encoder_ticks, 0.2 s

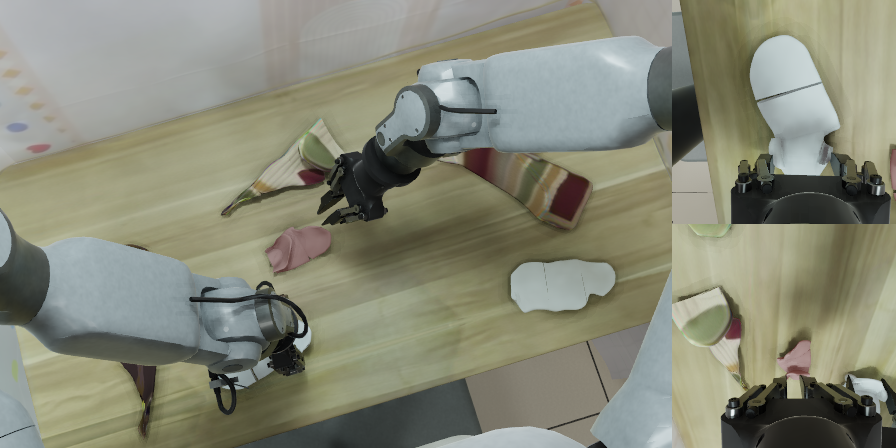R joints 45 52 -118 101 -118 5 25, 391 -74 101, -5 50 -87, -100 -10 0, 17. L joints -34 -80 118 -112 94 -24 10, 252 11 18, -5 -18 -98, 100 -4 -4, 61. Camera 143 -17 1210, 21 -6 -98, -28 -96 0
2559,2635,705,3193,703,2100,2334,17,1666,1142,3393,775,3123,1772,2163,61

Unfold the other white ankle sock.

2559,2635,705,3194,703,2100,2335,15,1666,1142,3393,775,3123,1772,2163,61
